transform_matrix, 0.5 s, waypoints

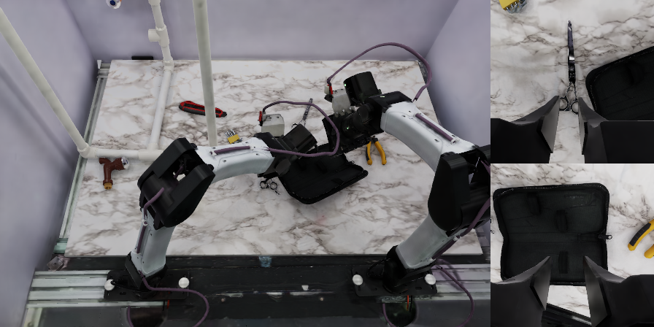R 328 -194 113, 31 21 -93, 40 -91 -8, 43. L 305 -5 62, 61 6 -79, 11 -99 1, 25. Camera -193 82 942, 50 -2 -86, -2 -100 1
right matrix: 0.862 0.402 0.309 0.328 0.348 -0.913 0.215 -0.194 0.368 -0.078 -0.927 0.113; gripper: 0.043
left matrix: 0.787 0.108 0.607 0.305 0.093 -0.994 0.056 -0.005 0.610 0.013 -0.793 0.062; gripper: 0.025

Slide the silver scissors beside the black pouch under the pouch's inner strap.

right matrix: 0.865 0.444 0.233 0.339 0.428 -0.896 0.117 -0.208 0.260 -0.001 -0.966 0.108; gripper: 0.042
left matrix: 0.767 0.125 0.629 0.310 0.093 -0.992 0.084 -0.004 0.635 -0.006 -0.773 0.073
